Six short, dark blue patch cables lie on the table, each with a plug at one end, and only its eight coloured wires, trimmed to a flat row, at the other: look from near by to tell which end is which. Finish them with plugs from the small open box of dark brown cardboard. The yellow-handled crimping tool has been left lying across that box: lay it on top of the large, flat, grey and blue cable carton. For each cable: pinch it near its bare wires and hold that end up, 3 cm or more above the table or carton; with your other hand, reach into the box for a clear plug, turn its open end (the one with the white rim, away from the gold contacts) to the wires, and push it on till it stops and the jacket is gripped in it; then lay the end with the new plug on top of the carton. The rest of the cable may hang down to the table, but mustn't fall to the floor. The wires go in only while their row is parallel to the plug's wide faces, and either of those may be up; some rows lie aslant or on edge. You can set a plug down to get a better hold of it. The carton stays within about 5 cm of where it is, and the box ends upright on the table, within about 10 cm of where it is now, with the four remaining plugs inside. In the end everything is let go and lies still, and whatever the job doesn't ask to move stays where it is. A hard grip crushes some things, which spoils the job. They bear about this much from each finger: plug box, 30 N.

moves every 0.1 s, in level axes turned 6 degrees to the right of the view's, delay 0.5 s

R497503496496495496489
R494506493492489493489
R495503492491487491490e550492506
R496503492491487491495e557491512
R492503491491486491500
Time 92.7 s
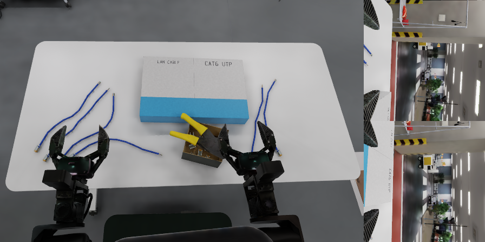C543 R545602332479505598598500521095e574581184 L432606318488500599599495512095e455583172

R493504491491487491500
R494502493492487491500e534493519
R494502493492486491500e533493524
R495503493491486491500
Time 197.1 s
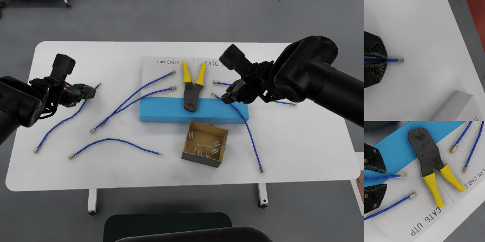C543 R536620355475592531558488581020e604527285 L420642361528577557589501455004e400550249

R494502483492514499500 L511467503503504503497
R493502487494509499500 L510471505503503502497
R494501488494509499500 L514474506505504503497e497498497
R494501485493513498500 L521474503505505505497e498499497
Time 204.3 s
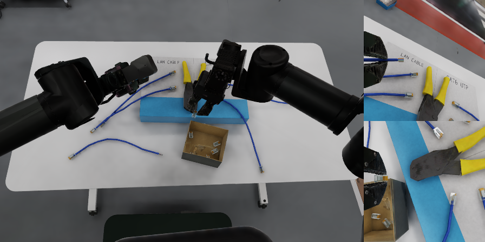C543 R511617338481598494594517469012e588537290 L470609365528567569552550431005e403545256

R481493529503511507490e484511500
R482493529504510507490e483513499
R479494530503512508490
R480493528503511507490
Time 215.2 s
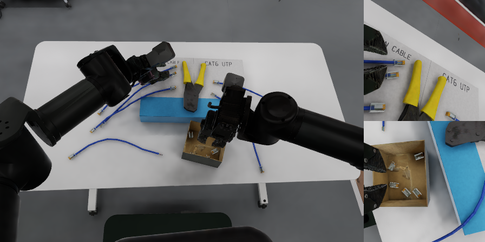C543 R526622311497600500598503482020e606540279 L485629383537572559555534424020e430551271

R503501498e500491503
R502499501
hold
hold
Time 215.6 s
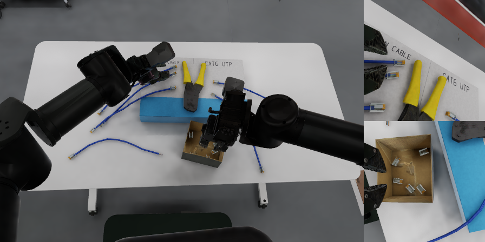C543 R528623309499600499599501484020e607537280 L485629383537572559555534424020e430551271

hold
L497481493
L493462485499501500500
L494468477498506500500
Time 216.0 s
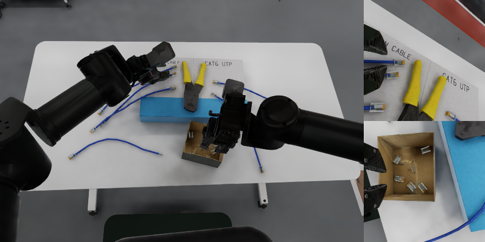C543 R528623308499600499599501485020e607536280 L485629383537572559555534424020e428550270

L499487469497511500500
L497503466495510501500
L497504467495510501500
L498502466495511500500
L497503468496511501500
L497503468495511501500
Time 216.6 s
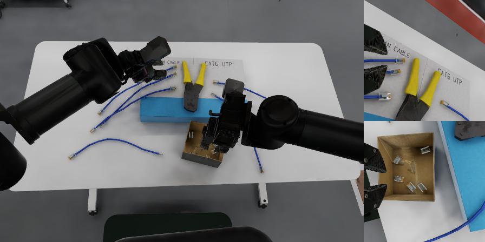C543 R528623308499600499599501485020e607536280 L483620373542574553548531418020e418546268

L499503466495511501500e486500489
L497503469496510501500e487501489
L499503467495510500500
L497503466495511500500
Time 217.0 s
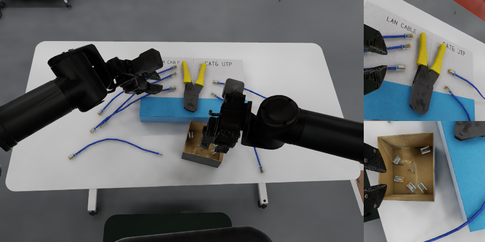C543 R528623308499600499599501485020e607536280 L482621359548578540535525410020e410545263

L497503468495510501500
L497503468495510501500
L498503466495511501500
L496504469495510501500
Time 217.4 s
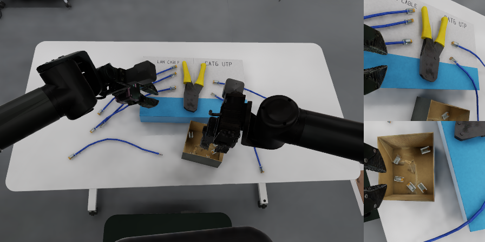C543 R528623308499600499599501485020e607536280 L481623345553581526520518404020e405544259

L497508469496510501500
L497511469496510501500
L497513470495509501500
L498509482497505500500e498507494
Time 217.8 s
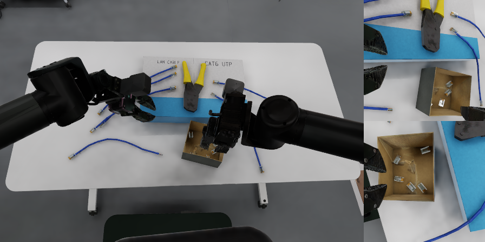C543 R528623308499600499599501485020e607536280 L480624331555583511505510401020e401542256

L499510488499503500500e499509494
L500511489499502500500
L500511489498502500500
L499510491499502500500
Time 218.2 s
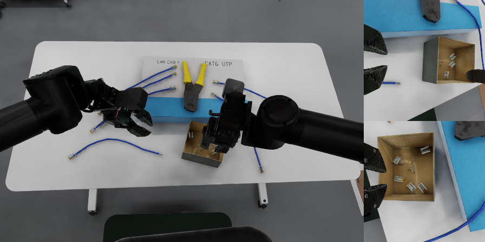C543 R528623308499600499599501485020e607536280 L479628319555584498490504401020e399542253

L498509493
L498508494499501500500
L499506495
L499507496499501500500
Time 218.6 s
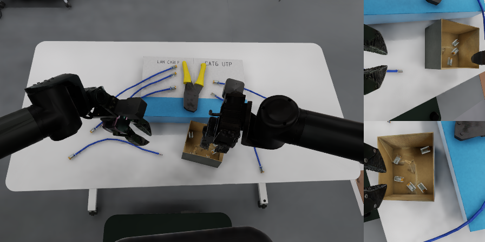C543 R528623308499600499599501485020e607536280 L479632314554584494486502401020e398544252

L500507496499502500500
L499506496
L500503498
hold
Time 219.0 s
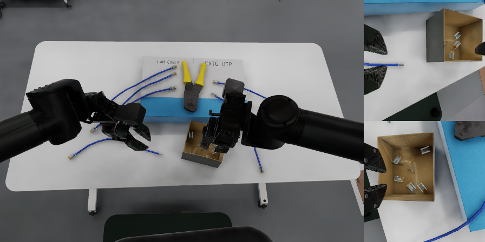C543 R528623308499600499599501485020e607536280 L479634311554583492485501401020e398545251

hold
hold
L504512499
L509524496
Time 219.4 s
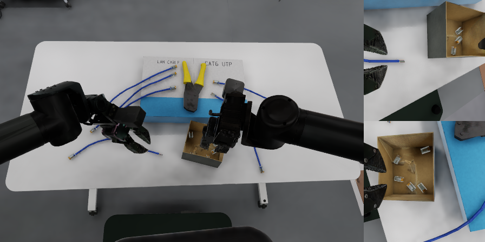C543 R528623308499600499599501485021e607536280 L479636309554583490483499402020e399546251

L508522495
L502514497
L499509502
L500510501
L501506500500500500480
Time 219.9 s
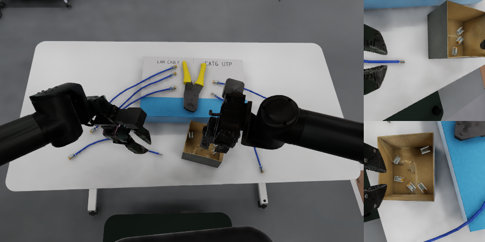C543 R528623308499600499599501485021e607536280 L480640309554583491483500401020e400547251

L500503500500500500480
L500501500500500501486
L499502501
L499502501
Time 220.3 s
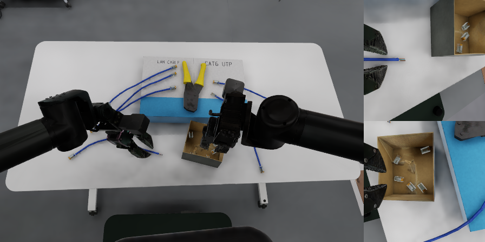C543 R528623308499600499599501485021e607536280 L481645308554583490483500402020e402550252

L499502500
L499502500
L499502500
L499502500
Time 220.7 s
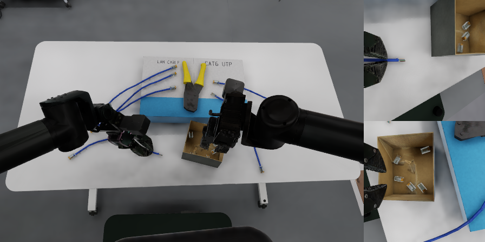C543 R528623308499600499599501485021e607536280 L481645308554583490482500402005e402550252

L499502500
L499484502503498501497
L500467503506496501497
L503453505507496500497
L504451505508496499497
L504453507511494500497e483488484
L504456508513492501497e485491483
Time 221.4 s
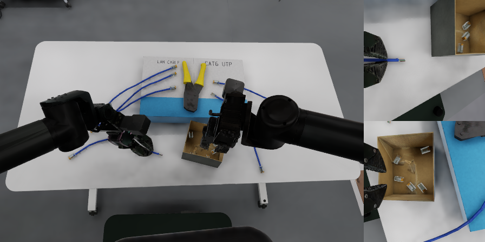C543 R528623308499600499599501485021e607536280 L481644308553584492484500401005e400549251

L507463508515491501497
L506471508516491501497
L506480506516491501497
L506485507516490501497
